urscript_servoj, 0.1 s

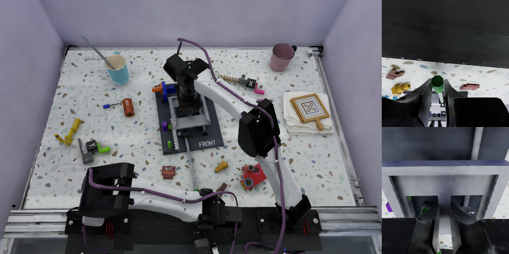R joints 41 136 128 -69 8 30, 368 13 78, 26 4 -96, 17 -98 0, 16. L joints -94 108 71 -54 -15 76, 59 -17 34, 25 2 -97, -17 98 -2, 18. Camera -168 10 949, 48 0 -88, -1 -100 0
servoj([0.7205, 2.3665, 2.2362, -1.2068, 0.1470, 0.5284]) # right
rq_move(208) # right
servoj([-1.6335, 1.8889, 1.2352, -0.9499, -0.2568, 1.3327]) # left
rq_move(202) # left

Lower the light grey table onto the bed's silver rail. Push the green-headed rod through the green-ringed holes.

servoj([0.7303, 2.3734, 2.1908, -1.1628, 0.1504, 0.5559]) # right
rq_move(255) # right
servoj([-1.6357, 1.9015, 1.2389, -0.9588, -0.2567, 1.3303]) # left
rq_move(255) # left
